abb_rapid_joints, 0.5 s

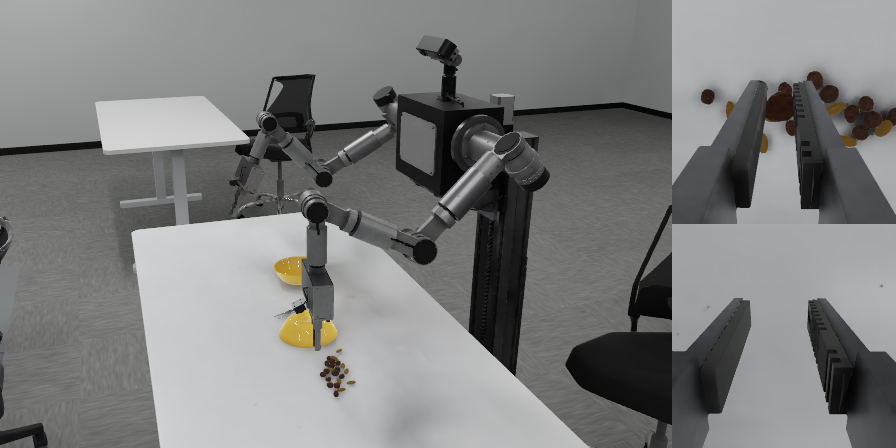R joints 145 -76 -89 -82 12 113 -3, 547 -388 153, 42 0 -91, -1 -100 0, 24. L joints -137 -88 99 -69 -8 115 0, 531 422 104, 1 1 -100, -14 -99 -1, 12. Camera 940 1680 869, -32 -88 -34, -94 34 0
T_ROB_R: MoveAbsJ [145.3,-75.8,-88.6,-81.6,12.3,112.8,-3.3], vmax, fine, tool0;
T_ROB_R: g_MoveTo 24.5;
T_ROB_L: MoveAbsJ [-137.3,-88.4,99.1,-69.4,-7.9,115.3,-0.5], vmax, fine, tool0;
T_ROB_L: g_MoveTo 11.5;

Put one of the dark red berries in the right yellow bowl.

T_ROB_R: g_MoveTo 25.1;
T_ROB_L: MoveAbsJ [-133.2,-98.0,119.1,-70.5,-9.8,105.9,-0.6], vmax, fine, tool0;
T_ROB_L: g_MoveTo 6.8;
